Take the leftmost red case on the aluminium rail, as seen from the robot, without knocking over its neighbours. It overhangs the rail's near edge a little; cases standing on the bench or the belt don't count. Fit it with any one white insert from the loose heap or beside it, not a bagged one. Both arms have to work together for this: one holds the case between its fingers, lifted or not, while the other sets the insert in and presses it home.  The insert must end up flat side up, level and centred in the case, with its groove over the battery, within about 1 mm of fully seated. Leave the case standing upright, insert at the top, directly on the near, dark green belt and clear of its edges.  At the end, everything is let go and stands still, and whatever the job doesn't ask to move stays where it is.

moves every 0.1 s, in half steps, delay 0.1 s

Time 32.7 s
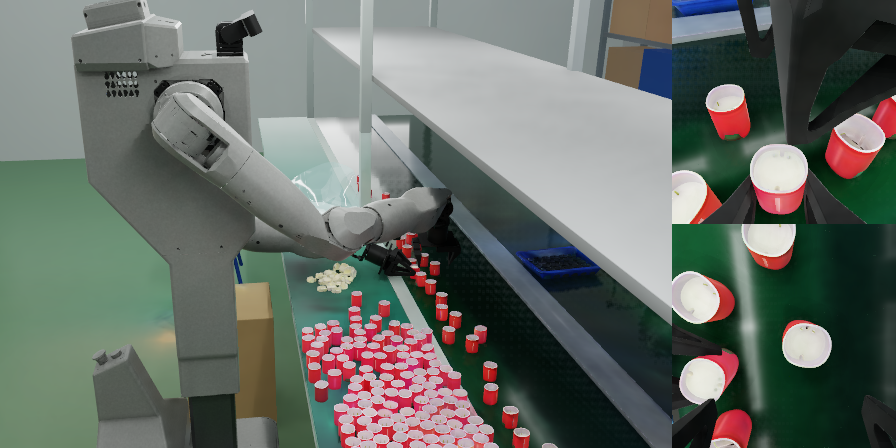C520 R571713734498596528600499508089e497654640 L558719735591537480479500402029e400690740

R489490519
R497494508
hold
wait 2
R500508498
R502514498
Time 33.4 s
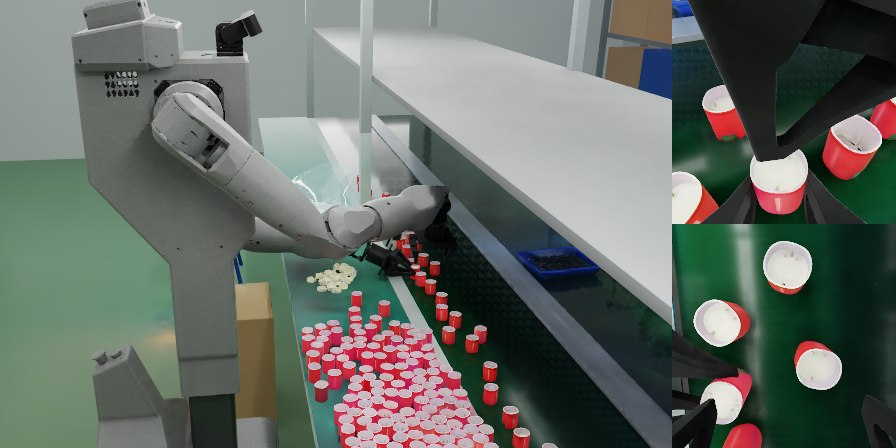C520 R569711737497595530600500510089e497654642 L558719735591537480479500402029e400690740

R502518500
R502518502
R499516504
R497518504
R496520501
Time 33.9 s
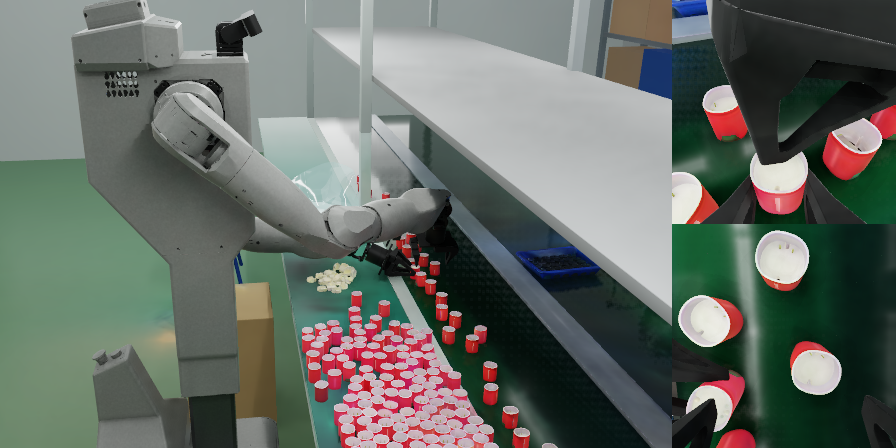C520 R570714737497595530599500510089e496654643 L558719735591537480479500402029e400690740

R496520501
R496518501
R496518501
R498514502
R496514501
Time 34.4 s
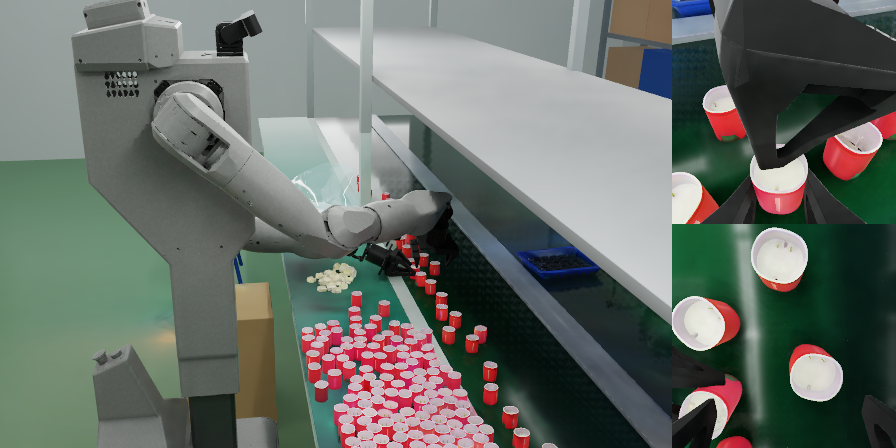C520 R570716737496595531600501510089e496655644 L558719735591537480479500402029e400690740

R496506499
R496502499
R496482499
R496462499
R503448496
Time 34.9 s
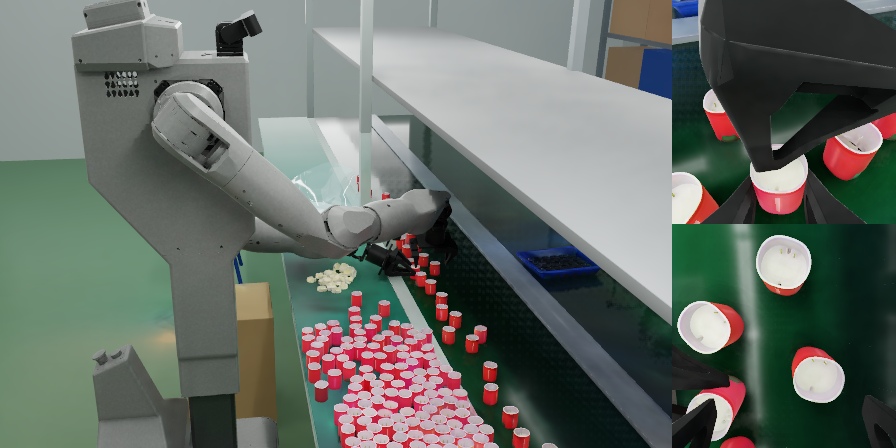C520 R569714738496595531599501510089e496654643 L558719735591537480479501402029e400690740

R507448495
R511464493
R509484495
R505498497
R503502494
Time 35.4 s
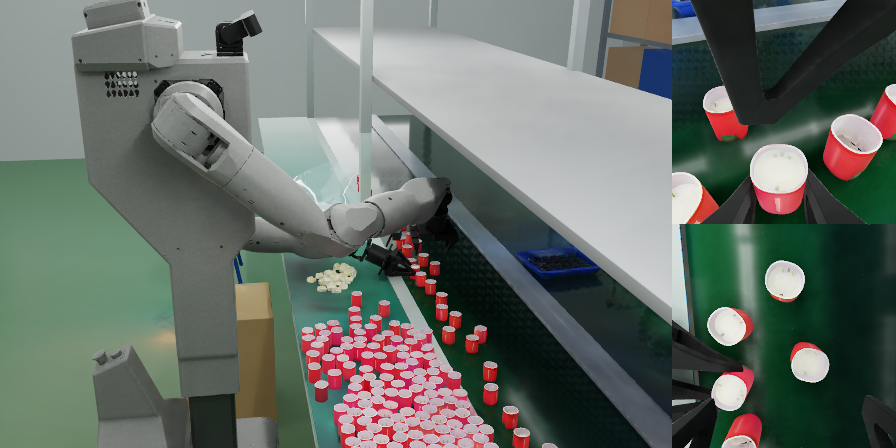C520 R570705738497595531599500510089e498653641 L558719735591536480479501402029e400690740

R501502496
R501502496
hold
hold
hold
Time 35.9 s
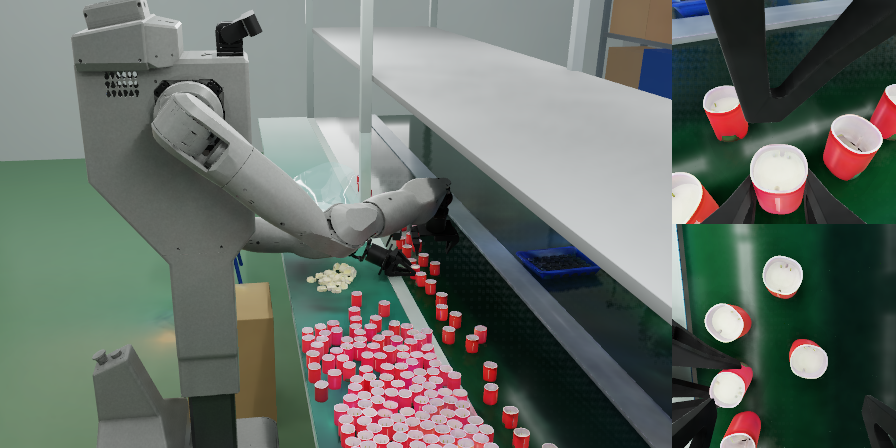C520 R570705737497595531600500510089e499652641 L558719735591536480479501402029e400690740

hold
R498508500488504498500
R498516498476506499500
R496516501470506498500
R500500512470506496500
R504494515476504497500
R506496513482504496500
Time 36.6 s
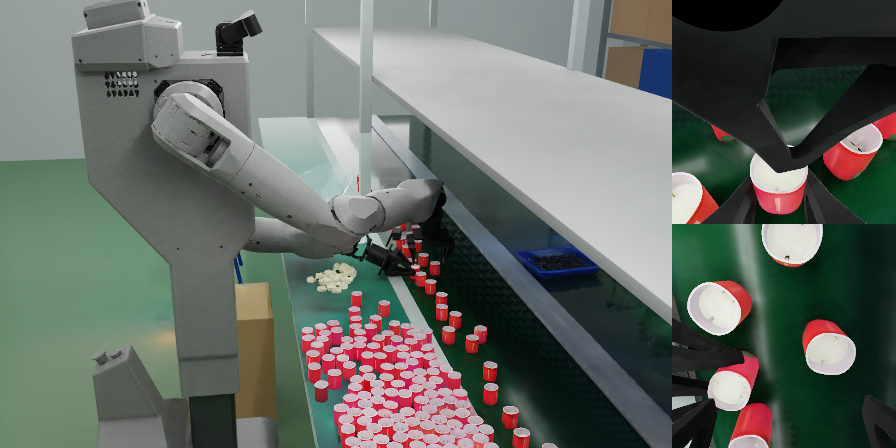C520 R568712736498600507600501504089e500649647 L558719735591536480479501402029e400690740

R503504506484504498500
R502510502492502499500
R501510504
R499508506
R499504506e490508511
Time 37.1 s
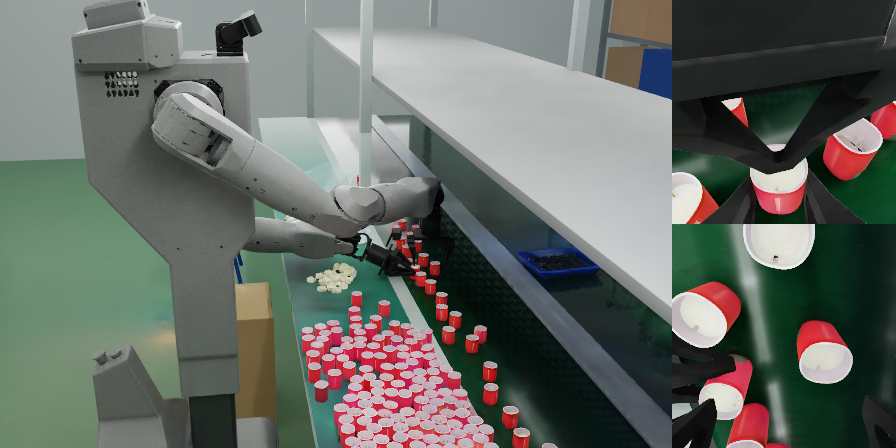C520 R569713736500600500600500502089e501646652 L558719735591536480479501402029e400690740

R497502506e490506511
R493502509
R493500509
R495500507
R499498506
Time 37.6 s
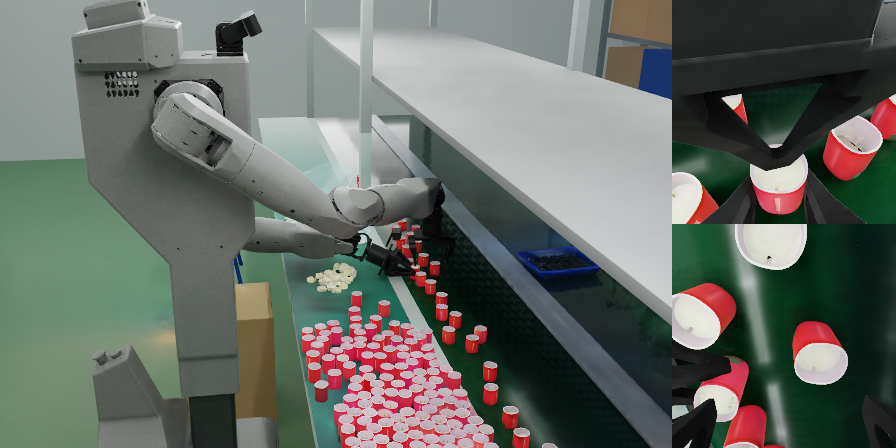C520 R569714736500600500600500502089e500647653 L558719735591536480479501402029e400690740

hold
hold
hold
hold
R503504496
R505508493
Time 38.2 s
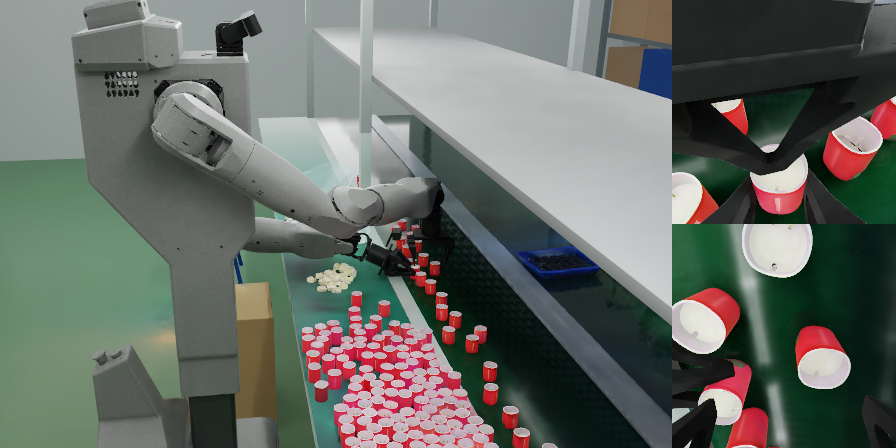C520 R569714736500600500600500502089e500647654 L558719735591536480479501402029e400690740

R503512494
R501514496
R500512500
R500510502
R500510502
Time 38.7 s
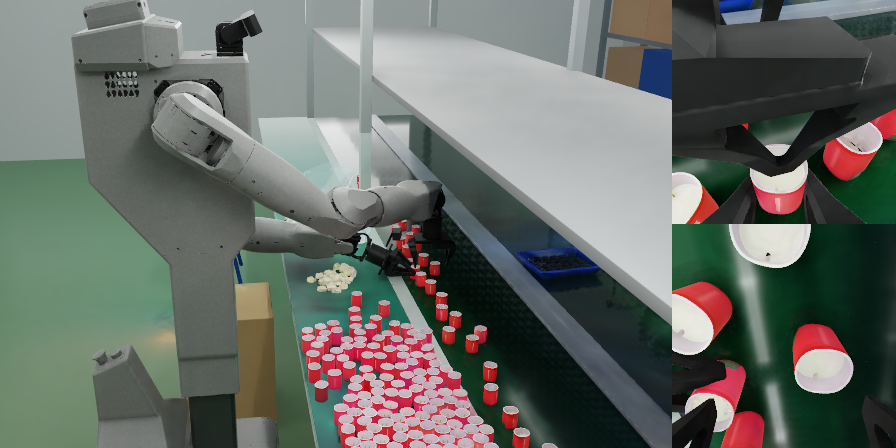C520 R570716735500600500600500502089e499647654 L558719735591536480479501402029e400690740

R498514500
R496514499
R498514502
R498510502
R500508502
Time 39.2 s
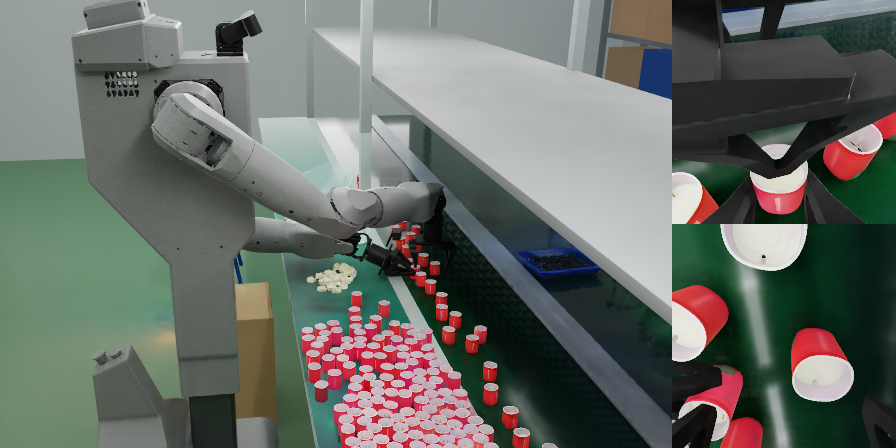C520 R570717735499600501600501502089e499647655 L558719735591536480479501402029e400690740

R498502500
R498496500
R498478500e501502494
R498460500e506498489
R502450498
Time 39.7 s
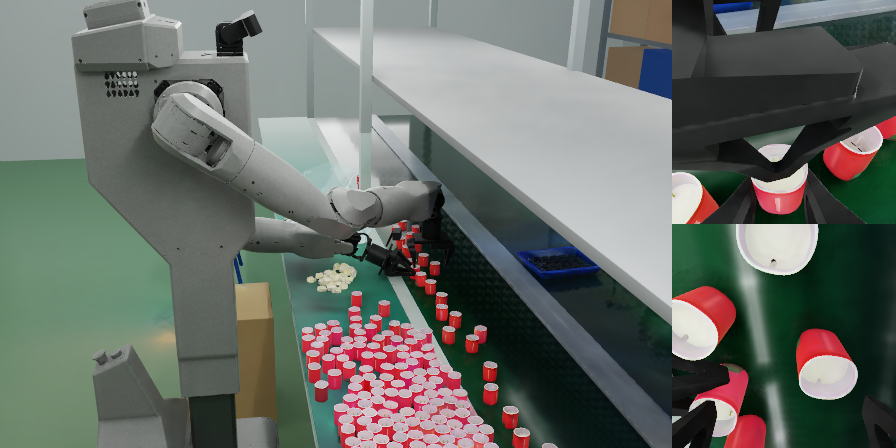C520 R569715736500600500600500503089e499647655 L558719735591537480479501402029e400690740

R507448495
R513462492
R513480494
R507496495
R503500496
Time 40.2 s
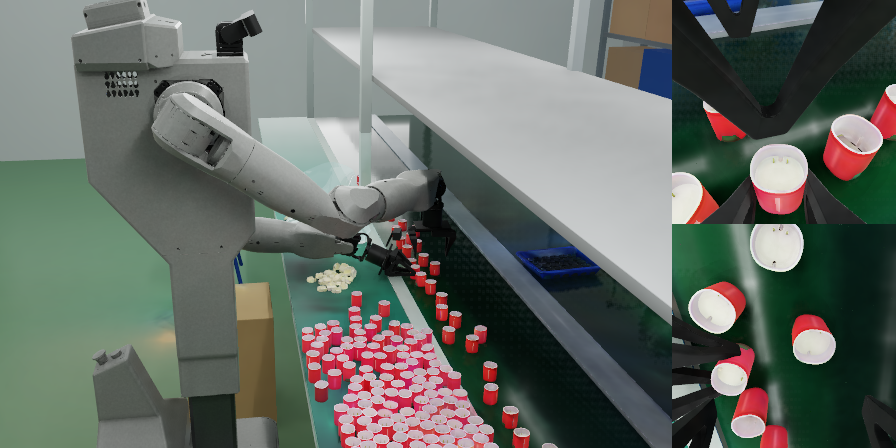C520 R569707736500600501600500503089e501646652 L558719735591537480479501402029e400690740

R503500496
R503500496
R503500496
R503500496
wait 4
R500488486 L500500500500500500514
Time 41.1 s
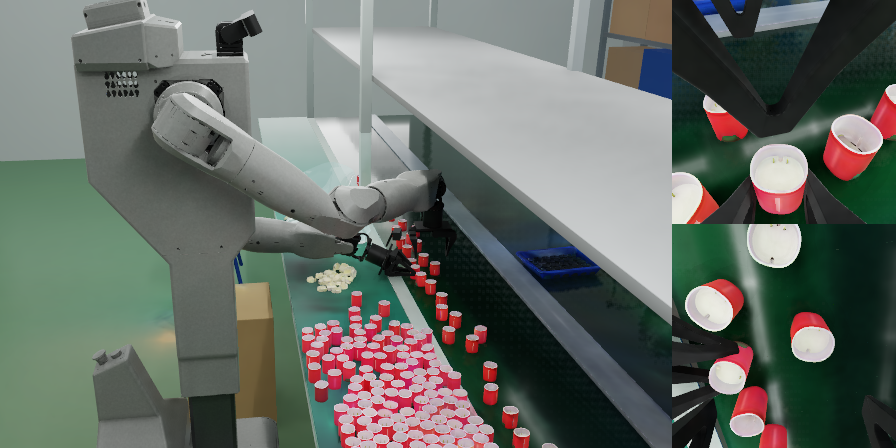C520 R570707736500600501600500502089e501646651 L558719735591536480479501402029e400690740

R500476474 L500498500500500500514
R505470462 L500500500500500500511
R510472457
R510470459 L483492504
R507466463 L465488507
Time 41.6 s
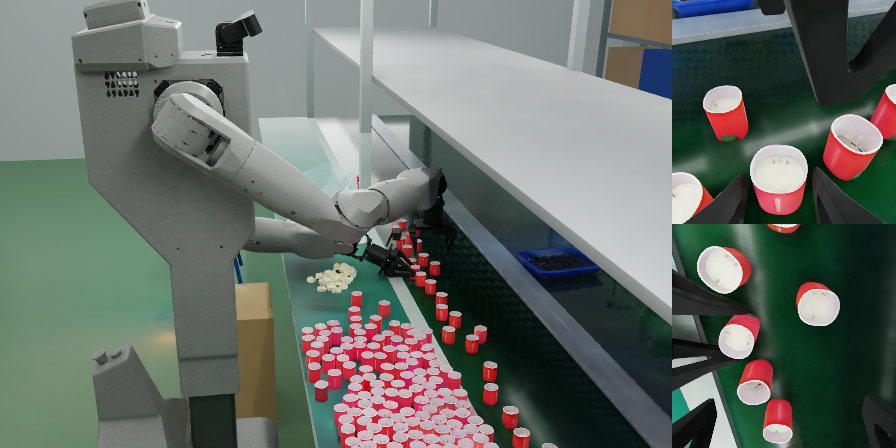C520 R569703729499600501600501502089e503646644 L558719735591536480479501402041e400690740

R505476478 L450472509
R505488491 L452466511
R502498500 L462462511
R499500504 L471466508
R499498504 L477472505
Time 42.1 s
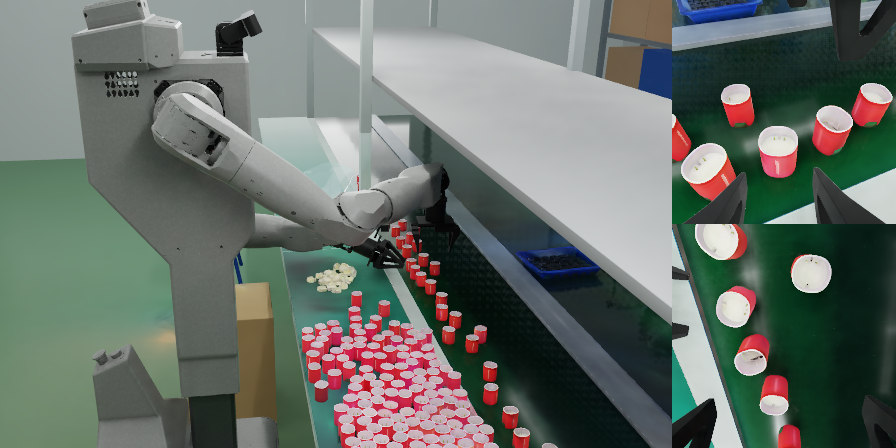C520 R570699725500600500600500502089e505645638 L549711737591537481479501402041e391689741

R497498506 L479478505
R499498504 L483484504
L485486504
L490486503
L490486503
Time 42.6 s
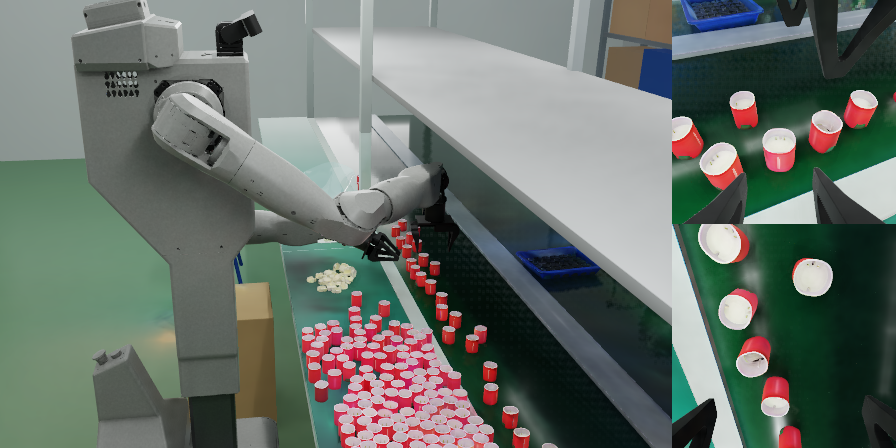C520 R569699726499600501600500502089e505645638 L546707737591537481479501402041e387688742

L490488503
L487488504
L492494503
L496498501
hold
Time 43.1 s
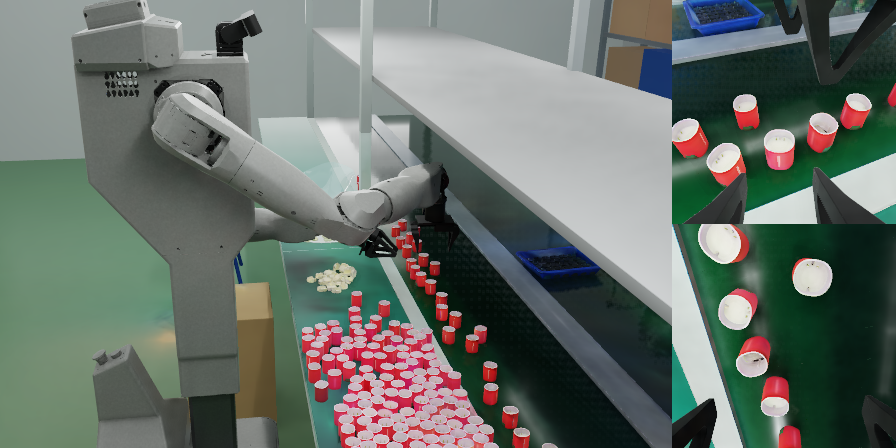C520 R570699726500600501600500502089e505645638 L544705738591536481479501402041e386688742

hold
hold
hold
hold
hold
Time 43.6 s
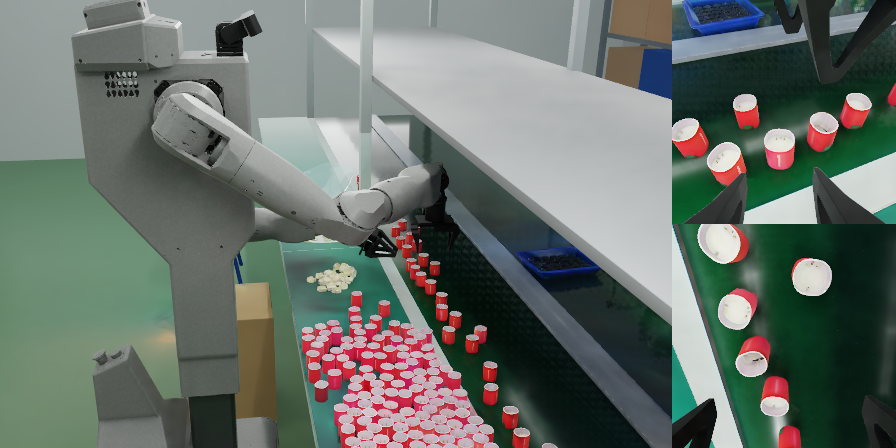C520 R570699726500600501600500502089e505645638 L544705738591537481479501402041e386688742

hold
hold
hold
hold
hold
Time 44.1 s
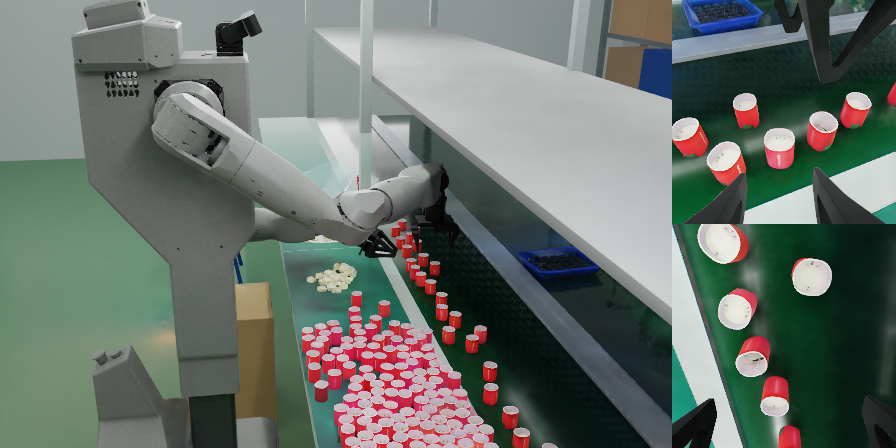C520 R570699726500600501600500502089e505645638 L544705738591537481479501402041e386688742

hold
hold
hold
hold
hold
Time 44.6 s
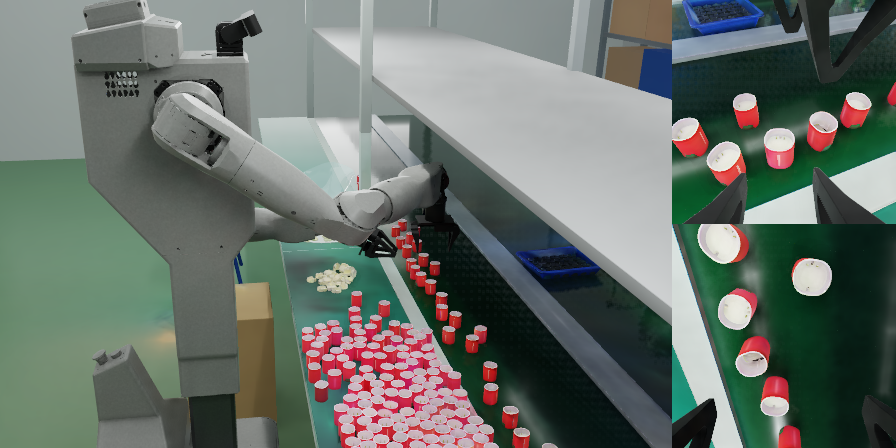C520 R570699726500600501600500502089e505645638 L544705738591537481479501402041e386688742

done
